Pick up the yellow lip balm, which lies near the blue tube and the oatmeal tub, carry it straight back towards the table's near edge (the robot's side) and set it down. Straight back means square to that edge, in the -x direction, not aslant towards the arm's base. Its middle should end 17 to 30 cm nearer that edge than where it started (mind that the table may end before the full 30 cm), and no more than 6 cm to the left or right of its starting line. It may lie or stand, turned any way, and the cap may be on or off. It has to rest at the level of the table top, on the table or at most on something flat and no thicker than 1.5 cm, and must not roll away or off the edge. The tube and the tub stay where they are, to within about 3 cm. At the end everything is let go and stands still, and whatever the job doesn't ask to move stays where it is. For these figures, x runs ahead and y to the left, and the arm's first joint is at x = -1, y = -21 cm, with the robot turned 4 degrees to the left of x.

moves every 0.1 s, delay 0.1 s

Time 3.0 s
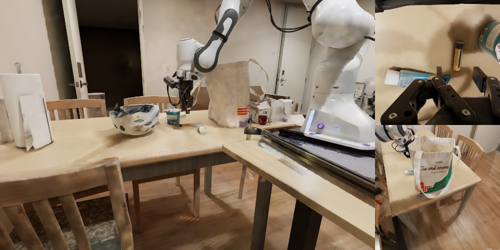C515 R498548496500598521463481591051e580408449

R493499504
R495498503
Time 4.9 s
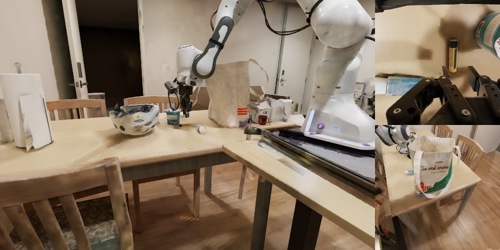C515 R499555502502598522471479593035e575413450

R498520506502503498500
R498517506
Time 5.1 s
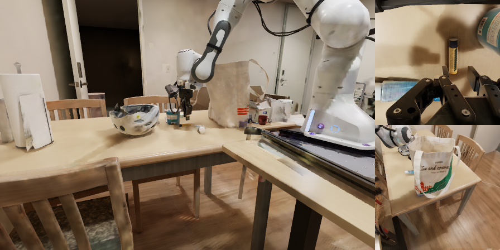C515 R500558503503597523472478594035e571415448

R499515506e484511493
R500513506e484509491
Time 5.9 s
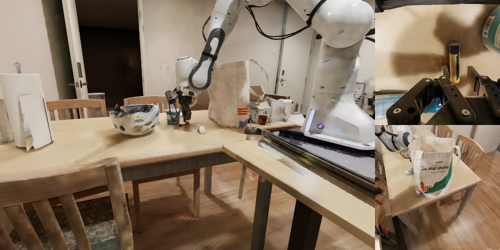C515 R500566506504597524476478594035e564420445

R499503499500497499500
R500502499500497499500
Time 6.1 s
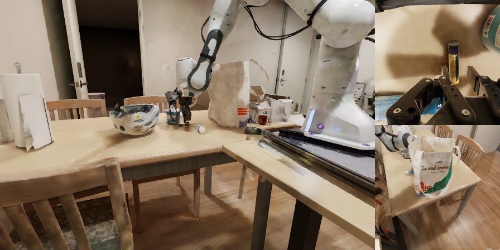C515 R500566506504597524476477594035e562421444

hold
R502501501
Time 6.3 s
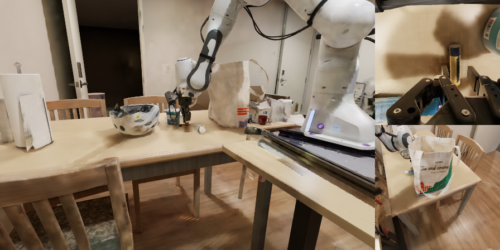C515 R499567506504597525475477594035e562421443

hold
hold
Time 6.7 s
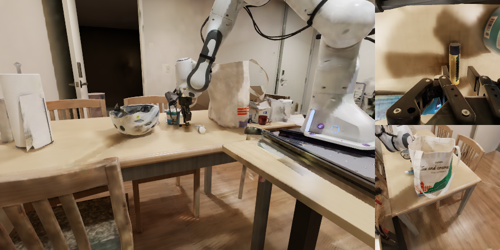C515 R500567506504597525473477594035e562421443

hold
hold
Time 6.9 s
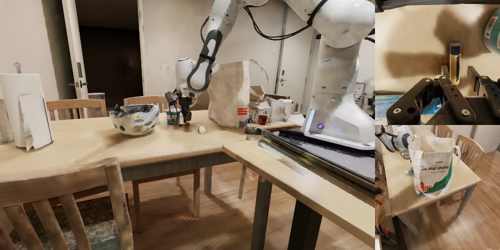C515 R500567506504597525473477594035e562421443

R500500499499500500466
R500500499499500500466
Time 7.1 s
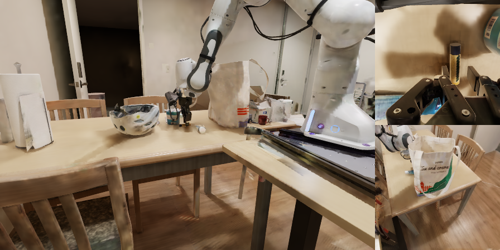C515 R500567506504597525473478594034e562421443

R500500499499500500468
R500500499500500500478
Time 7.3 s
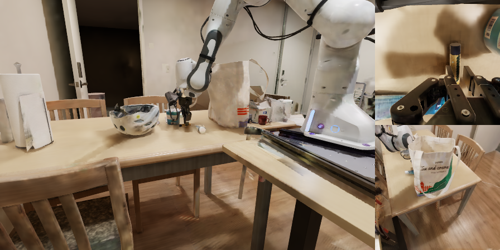C515 R500567506504597524473478594018e562421443

R500500499500500500486
R500500500500500500487
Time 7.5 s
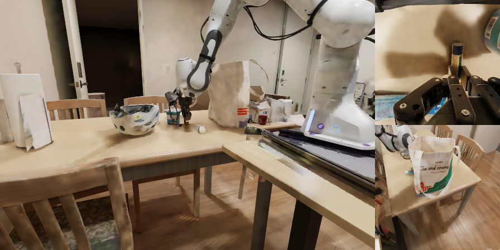C515 R500567506504597524473478594014e562421443

R500500500500500500487
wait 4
R500488497
R500476493
R504458479
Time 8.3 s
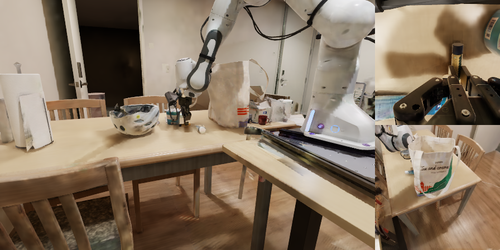C515 R499567506504597524473478594014e562421443

R510443466
R523445446497498497490e527444458
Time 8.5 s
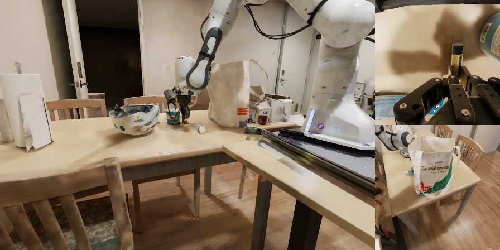C515 R497563504502597524473477593014e563419442

R534452431495495495490e531443453
R542467421494493494490
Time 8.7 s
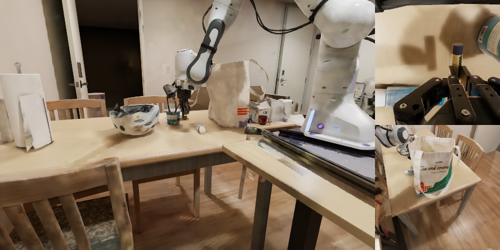C515 R498556499502597524471478593014e566413438

R547478418493491494490
R550486419493491494490
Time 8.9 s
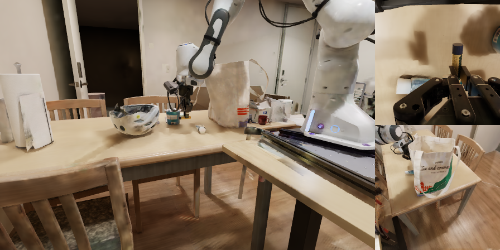C515 R501552487502598521467481592014e569407433

R550489422492491495490
R546497424492490496490
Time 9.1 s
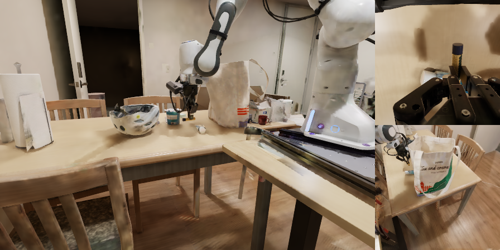C515 R505552479504598518463485592014e571403429

R543504426493490496490
R534516441493490497490
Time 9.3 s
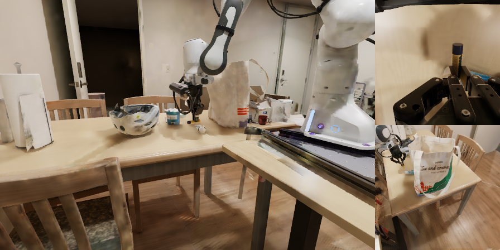C515 R511552468506599514458490590014e574400427

R527526456493490497490
R517528475494492498490
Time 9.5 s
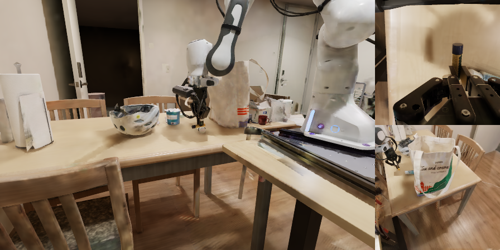C515 R515555457508599511453494588014e575399425

R510529489495493499490
R505526497496496499490
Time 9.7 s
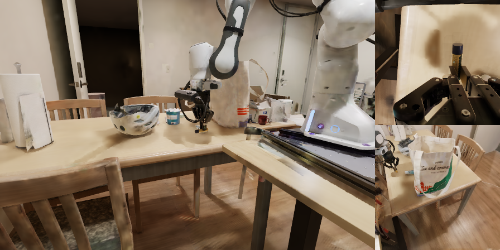C515 R519559451509599508448498585014e573400425

R503522501498498500490e484514504
R500515502e487511501
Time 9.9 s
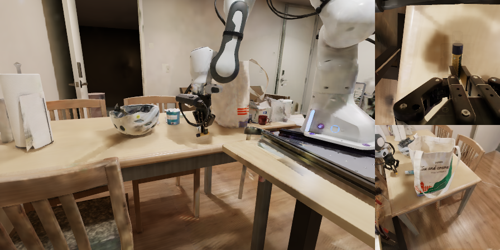C515 R520563450509599506446500584014e571402426

R498510503
R499506503
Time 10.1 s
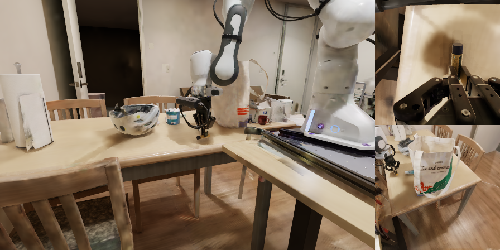C515 R520565450509599505445501584014e570403427

R499503503
R499501503
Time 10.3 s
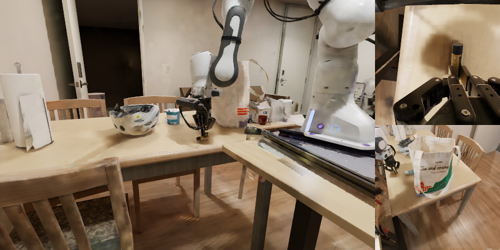C515 R520566450509599505445501584014e569404428

R499501503
R499501503
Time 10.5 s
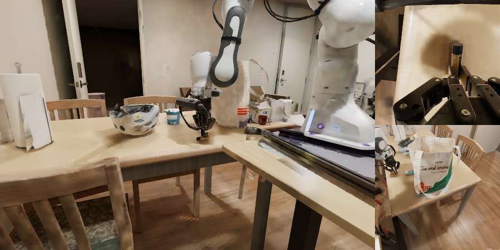C515 R520566450509599505445501584014e569404427

R500501502
hold
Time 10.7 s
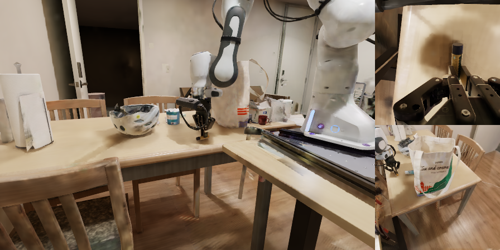C515 R520566451509599505445500584014e569404427

hold
hold
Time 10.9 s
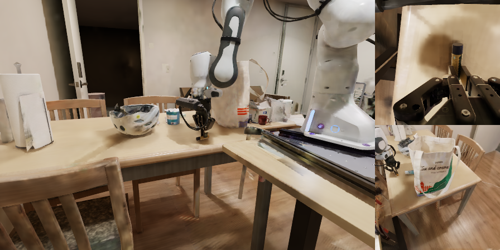C515 R520566451509599506445500584014e568404426

hold
hold
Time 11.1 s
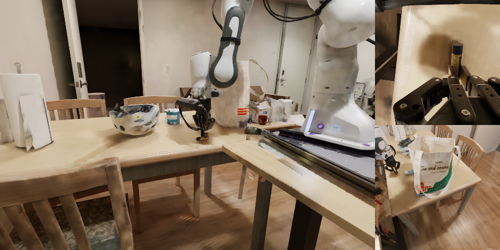C515 R520567451509599506445500584014e568404426

R500499500500500500531
R500499500500500500531
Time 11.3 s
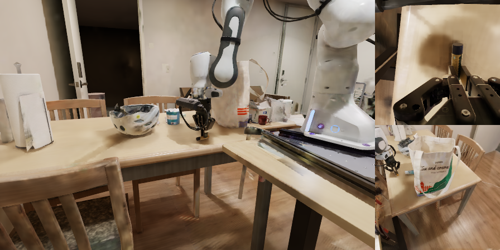C515 R520567451509599506445500584014e568404426

R500499500500500500530
R500499500500500500521
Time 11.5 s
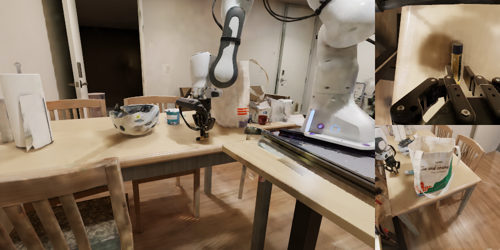C515 R520567451509599506445500584028e568404426

R500500500500500500512
hold
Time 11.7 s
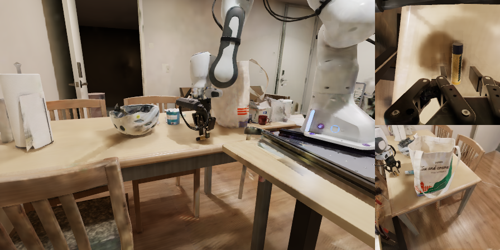C515 R520567451509599506445500584043e568404426

hold
hold
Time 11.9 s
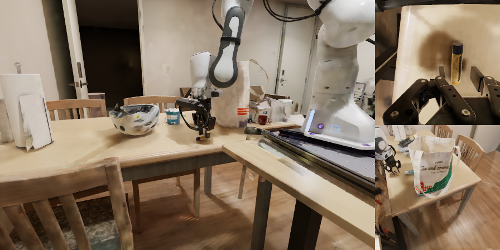C515 R520567451509599506445500584045e568404426

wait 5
R500485500
R500470500
R501446500
R504426498
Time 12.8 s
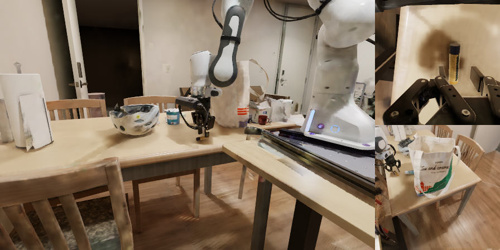C515 R518564452508599506445499584045e570403426

R508435497
R512453496
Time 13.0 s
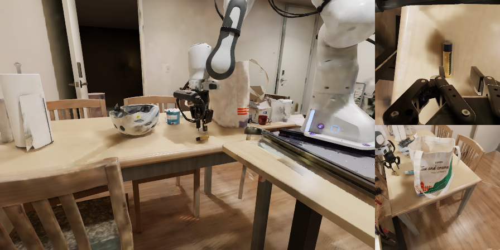C515 R517559452508600507445499584045e573400425

R516474495
R517490494498500497500
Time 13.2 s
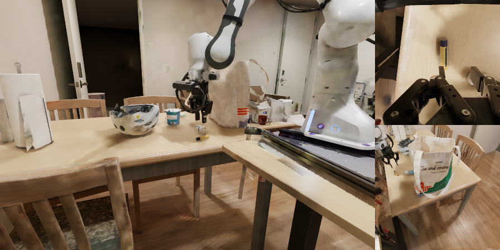C515 R516549452507600507445498584045e579395422

R515496495498500497500
R512497496498501497500
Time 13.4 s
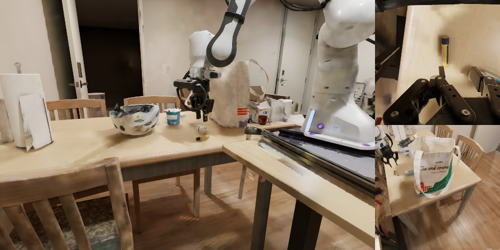C515 R517548452507600507445498583045e581394421

R508495498
R505494499
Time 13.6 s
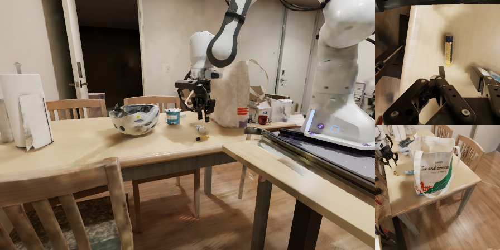C515 R519548451509599506445500584045e582394421

R502495499
R501497499
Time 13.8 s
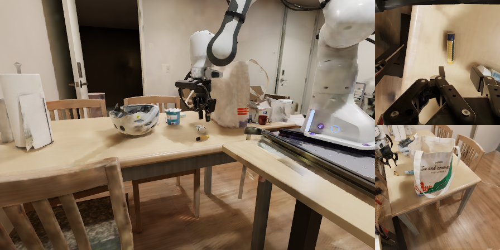C515 R520547451509599505446501584045e582393421

hold
hold
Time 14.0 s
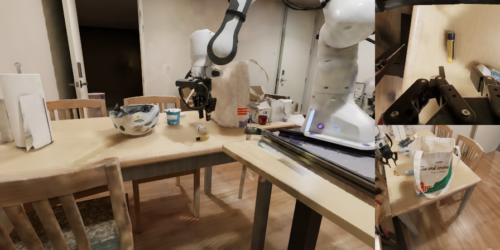C515 R520547451509599505446501584045e583393421

hold
hold
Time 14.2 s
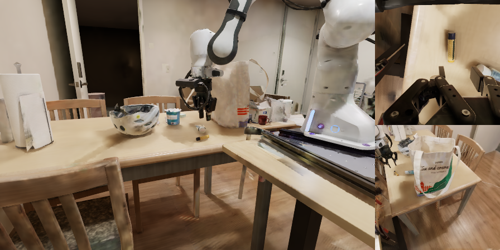C515 R520547451509599505446501584045e583393421

R499501501
R499501501
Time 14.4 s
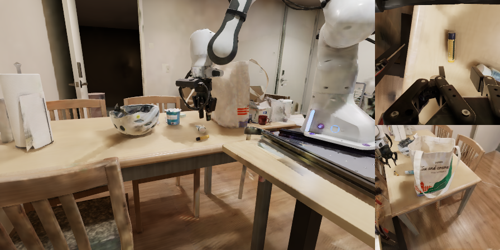C515 R520547451509599505446501584045e583393421

R499501501
R499501501
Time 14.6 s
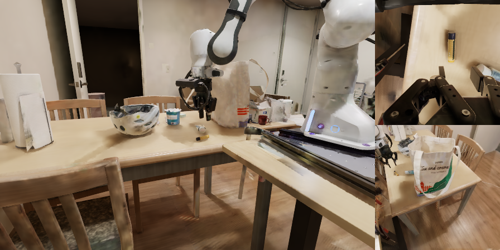C515 R520547451509599505446501584045e583393421

R499501501
R499501501
